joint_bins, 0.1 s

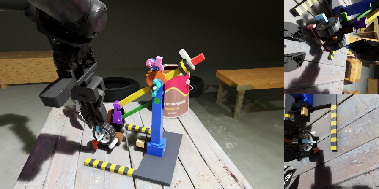R joints 72 -153 -66 -107 60 -53 26, 388 -30 117, 14 19 -97, -88 48 -3, 10. L joints 97 113 45 -104 51 -25 -15, 349 118 51, 22 -86 -46, -97 -25 -1, 23. Camera 424 -588 467, 16 90 -41, 99 -17 0

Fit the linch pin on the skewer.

128 128 128 128 128 128 128 0 128 128 128 128 128 128 128 63
